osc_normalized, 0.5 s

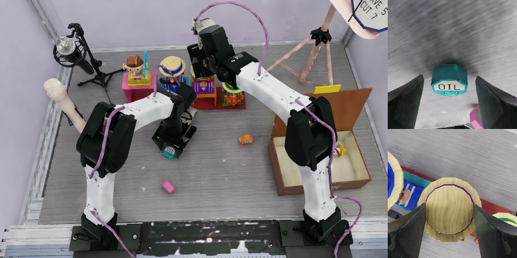R 495 2 196, 76 31 -57, 38 -92 0, 56. L 280 122 18, 0 1 -100, -48 -88 -1, 63. Camera -167 13 957, 49 3 -87, -2 -100 -4

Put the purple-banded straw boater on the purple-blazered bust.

[0.001, 0.008, 0.007, 0.005, -0.007, 0.004, -0.79, 0.001, -0.007, -0.002, 0.001, -0.006, -0.014, 0.46]
